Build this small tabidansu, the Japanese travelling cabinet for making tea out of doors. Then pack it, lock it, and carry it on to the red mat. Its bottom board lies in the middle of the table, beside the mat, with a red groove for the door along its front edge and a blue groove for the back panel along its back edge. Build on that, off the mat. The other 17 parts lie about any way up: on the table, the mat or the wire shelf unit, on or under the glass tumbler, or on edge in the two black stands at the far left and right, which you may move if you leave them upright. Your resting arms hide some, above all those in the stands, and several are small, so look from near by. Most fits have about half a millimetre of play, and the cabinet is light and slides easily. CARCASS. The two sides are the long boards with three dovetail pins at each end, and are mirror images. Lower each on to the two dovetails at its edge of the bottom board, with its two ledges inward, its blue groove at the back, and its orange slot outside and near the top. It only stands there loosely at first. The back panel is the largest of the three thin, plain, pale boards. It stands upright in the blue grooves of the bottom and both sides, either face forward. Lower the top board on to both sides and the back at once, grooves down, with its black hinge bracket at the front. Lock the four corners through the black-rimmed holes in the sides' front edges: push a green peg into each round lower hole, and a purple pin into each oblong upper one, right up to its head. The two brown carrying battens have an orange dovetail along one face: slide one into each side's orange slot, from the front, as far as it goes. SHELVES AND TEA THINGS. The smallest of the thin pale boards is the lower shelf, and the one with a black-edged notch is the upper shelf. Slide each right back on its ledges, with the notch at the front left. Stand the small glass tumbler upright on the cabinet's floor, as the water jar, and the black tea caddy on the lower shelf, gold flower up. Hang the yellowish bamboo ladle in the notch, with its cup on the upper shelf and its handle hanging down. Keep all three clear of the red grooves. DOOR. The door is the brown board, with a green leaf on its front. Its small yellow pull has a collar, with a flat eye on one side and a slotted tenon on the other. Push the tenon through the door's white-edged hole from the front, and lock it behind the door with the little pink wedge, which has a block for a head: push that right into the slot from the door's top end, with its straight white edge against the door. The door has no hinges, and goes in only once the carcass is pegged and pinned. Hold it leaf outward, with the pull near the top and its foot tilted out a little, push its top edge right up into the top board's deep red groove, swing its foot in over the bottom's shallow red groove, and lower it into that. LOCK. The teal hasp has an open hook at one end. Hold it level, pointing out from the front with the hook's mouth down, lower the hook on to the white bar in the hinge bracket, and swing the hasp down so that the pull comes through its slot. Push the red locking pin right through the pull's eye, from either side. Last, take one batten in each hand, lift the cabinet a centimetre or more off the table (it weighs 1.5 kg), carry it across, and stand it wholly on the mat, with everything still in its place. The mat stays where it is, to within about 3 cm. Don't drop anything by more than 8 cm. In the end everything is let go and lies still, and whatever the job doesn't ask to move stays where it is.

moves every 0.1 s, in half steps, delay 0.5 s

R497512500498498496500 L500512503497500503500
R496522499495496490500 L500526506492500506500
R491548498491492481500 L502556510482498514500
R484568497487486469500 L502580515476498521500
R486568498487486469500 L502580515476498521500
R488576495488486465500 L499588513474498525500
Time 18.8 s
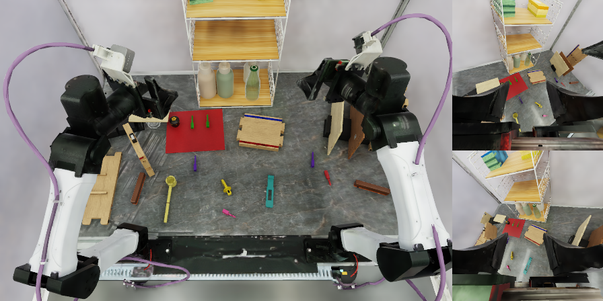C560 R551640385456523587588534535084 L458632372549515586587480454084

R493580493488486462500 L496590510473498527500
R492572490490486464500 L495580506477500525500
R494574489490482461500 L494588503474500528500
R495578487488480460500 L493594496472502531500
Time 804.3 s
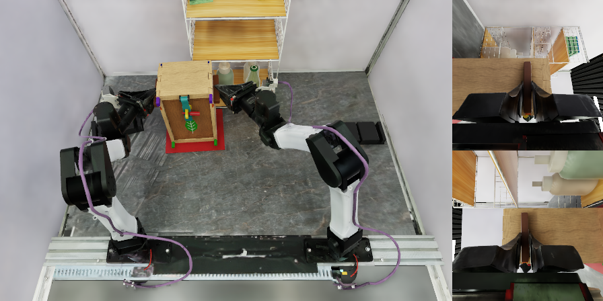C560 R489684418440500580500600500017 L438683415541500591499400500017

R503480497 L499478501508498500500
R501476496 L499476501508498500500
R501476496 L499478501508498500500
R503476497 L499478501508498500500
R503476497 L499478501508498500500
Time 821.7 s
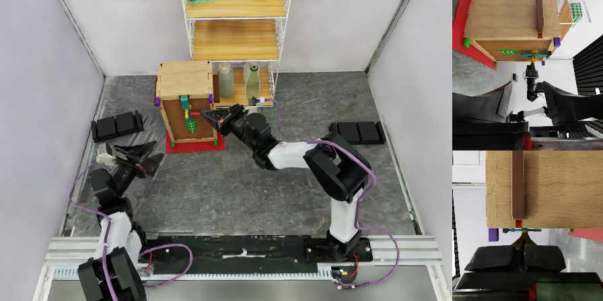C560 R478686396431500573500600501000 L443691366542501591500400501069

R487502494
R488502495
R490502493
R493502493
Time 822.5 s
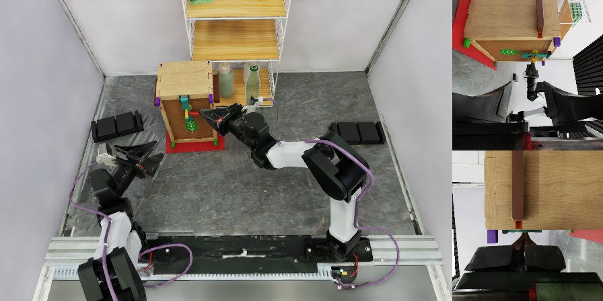C560 R477686396431499572500600501000 L443691366542501591500400501069

R494502495
R494502495
R497502494
R497502494
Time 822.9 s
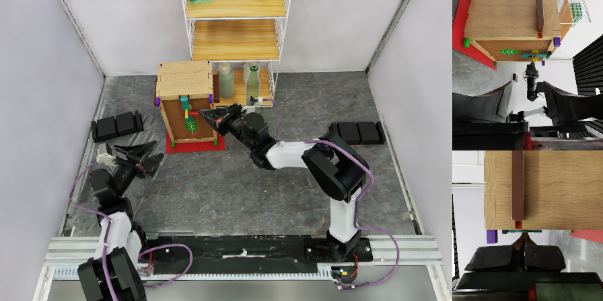C560 R476686396432499573500600501000 L443691366542501591500400501069

R498502496
R498502496
R497502497
R498502496
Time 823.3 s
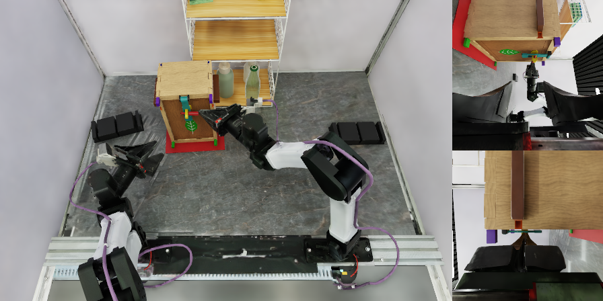C560 R476686396433499574500600501000 L443691366542501591500400501069

R497502497
R497502497
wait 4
R501502496
R504502496
R512502489
R520502483
R532506467
R546506455
R554490441503504503500
R559472435509508508500
R555464436512510511540
R550466445513510512540
R548470465511514512540
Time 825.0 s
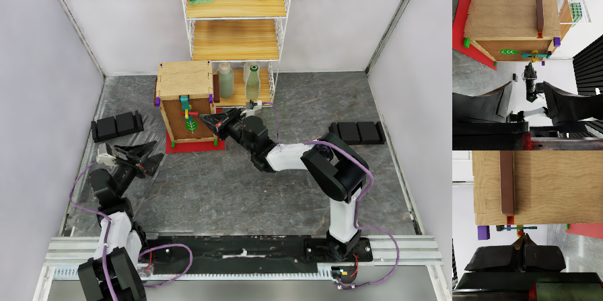C560 R477692391430505571504600497000 L443691366542501591500400501069

R545470484511516512533
R543468491511516512528
R541466494511516512516
R539468495509516511500
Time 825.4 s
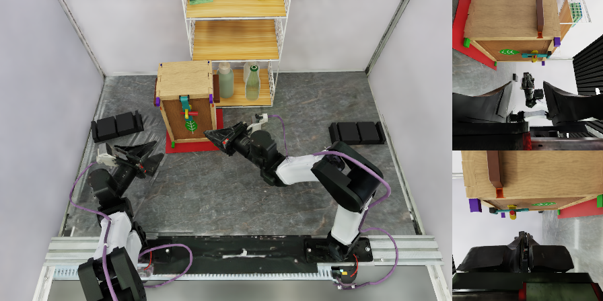C560 R481694378427507568506600496038 L443691366542501591500400501069

R537468495509516511500
R537468498509516511500
R536470503509516511500
R537472504508516510500
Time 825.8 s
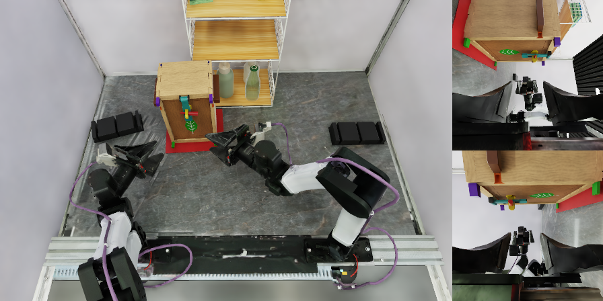C560 R484695373427506568506600497069 L443691366542501591500400501069

R534472504508516510500
R534472504508516510500
R533470508508516510500
R532472513508516510500
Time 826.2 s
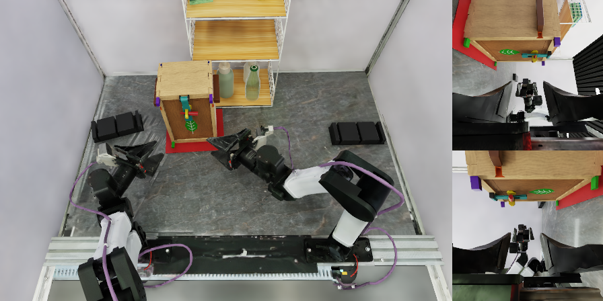C560 R485695369427506568505600497069 L443691366542501591500400501069

R531472517508516510500
R529472516508516510500
R529474516508514510500
R529474516508514510500
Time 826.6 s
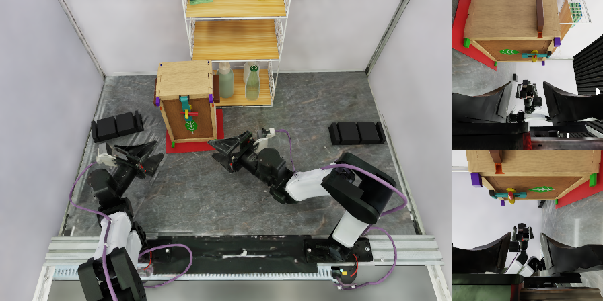C560 R485695368427506568505600497069 L443691366542501591500400501069

R525476514506512508500
R519478512505510507500
R510486509502506504500
R507498507
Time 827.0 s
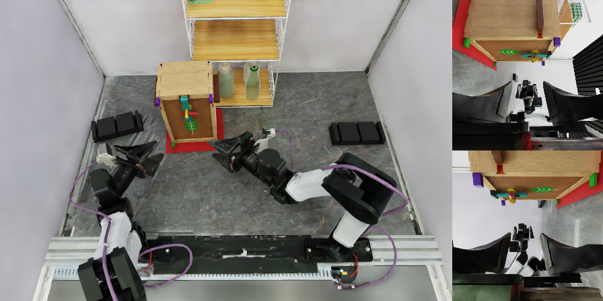C560 R486695368428505569504600498069 L443691366542501591500400501069

R504506504
R503508503
R500508500
R499506499
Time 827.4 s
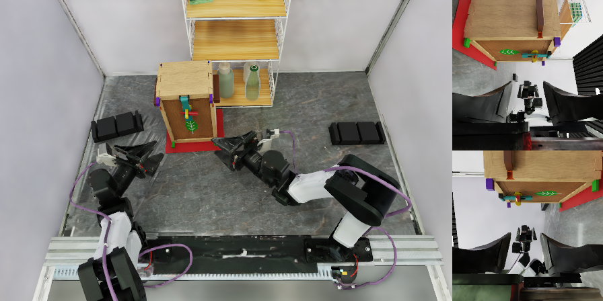C560 R488691369431499572500600501069 L443691366542501591500400501069

R497506497
R499506499
R499506499
R499506499
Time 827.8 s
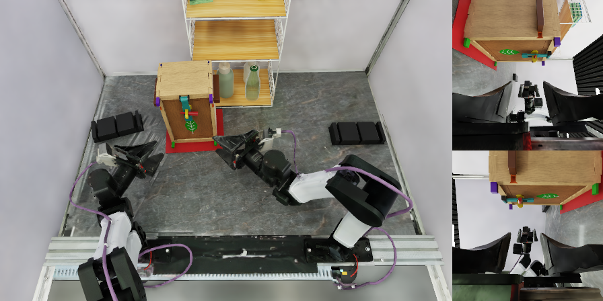C560 R489691369431499573500600501069 L443691366542501591500400501069

R499506499
R499506499
R499504499
hold
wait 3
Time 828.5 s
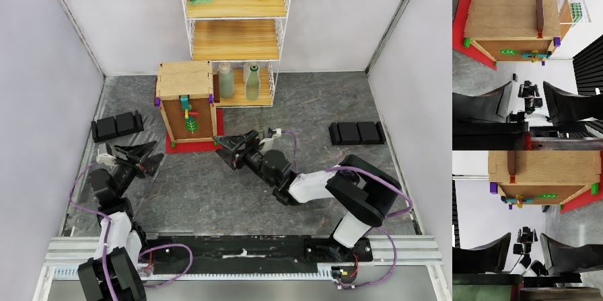C560 R489691369431500573500600500069 L443691366542501591500400501069

hold
hold
hold
hold
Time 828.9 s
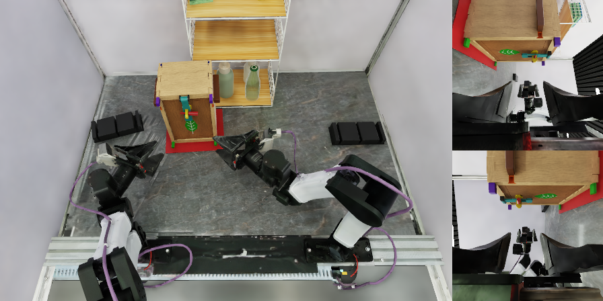C560 R489691369432501573501600500069 L443691366542501591500400501069

hold
hold
hold
hold
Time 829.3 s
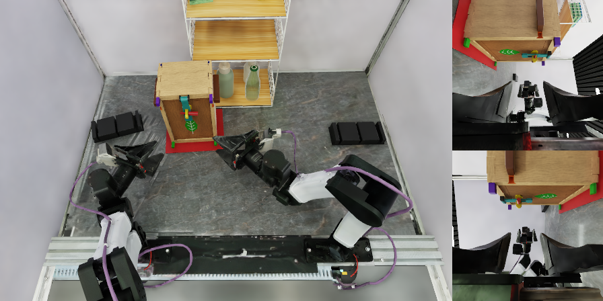C560 R489691369432501573501600500069 L443691366542501591500400501069

hold
hold
hold
hold
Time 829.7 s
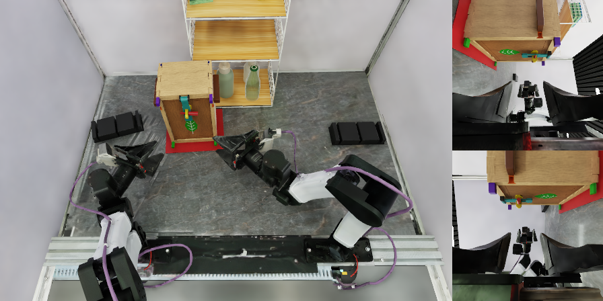C560 R489691369432501573501600500069 L443691366542501591500400501069

done
